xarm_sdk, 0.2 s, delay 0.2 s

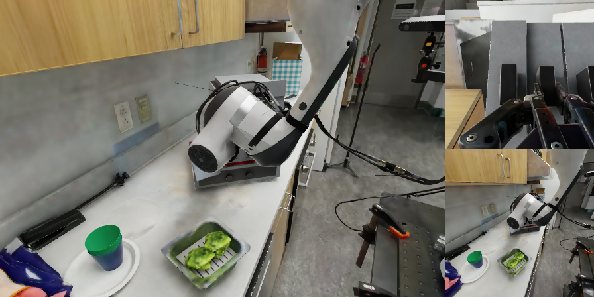R 587 -109 314, 22 -98 1, 0 0 -100, 19. Camera 241 512 545, 53 -70 -47, -80 -59 -3
arm.set_servo_cartesian([587.2, -108.5, 313.7, -89.7, 0.2, -167.2])
arm.set_gripper_position(187)

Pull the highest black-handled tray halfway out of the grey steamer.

arm.set_servo_cartesian([555.2, -83.0, 311.6, -90.1, 0.0, -167.2])
arm.set_gripper_position(2)
